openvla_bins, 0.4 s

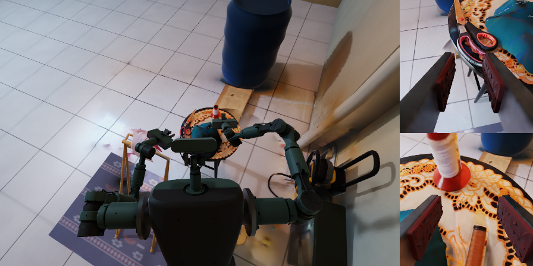R 150 -93 1371, -1 -32 95, 100 -3 0, 43. L -181 7 1304, 49 -25 83, 79 52 -31, 21. Camera 1241, -2 -49 -87

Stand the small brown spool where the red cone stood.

133 141 124 125 139 148 127 128 128 128 128 128 128 60
